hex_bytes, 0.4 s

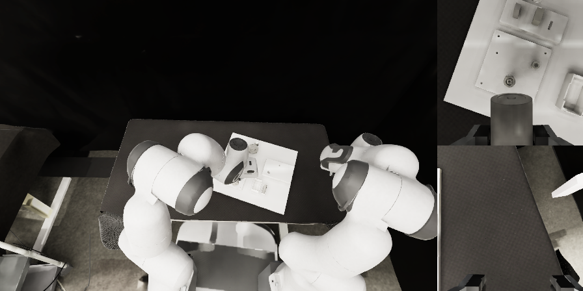R 557 993 524, 0 100 0, 94 0 -35, 53. L 84 1037 533, 2 100 0, 100 -2 0, 32. Camera 1152, 1 82 57, 100 -1 0

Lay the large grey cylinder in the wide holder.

800800800800800800510834A4B82C7F68039A3FFF
